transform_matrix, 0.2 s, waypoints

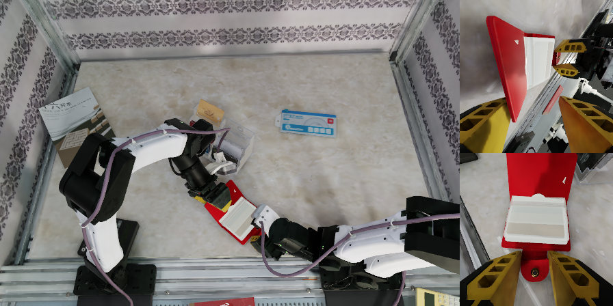R 113 -63 16, 42 58 -70, 79 -62 -4, 37. L 174 48 70, -49 -45 -74, -47 -58 67, 61. Camera -159 -12 942, 49 2 -87, -1 -100 -4
right matrix: 0.453 0.786 0.421 0.113 0.536 -0.617 0.576 -0.063 0.713 -0.035 -0.700 0.016; gripper: 0.037
left matrix: 0.731 -0.471 -0.494 0.174 -0.679 -0.577 -0.454 0.048 -0.071 0.667 -0.741 0.070; gripper: 0.061

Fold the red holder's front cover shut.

right matrix: 0.438 0.776 0.454 0.118 0.537 -0.631 0.560 -0.060 0.721 -0.002 -0.693 0.017; gripper: 0.027
left matrix: 0.739 -0.497 -0.455 0.175 -0.674 -0.557 -0.485 0.028 -0.012 0.665 -0.747 0.090
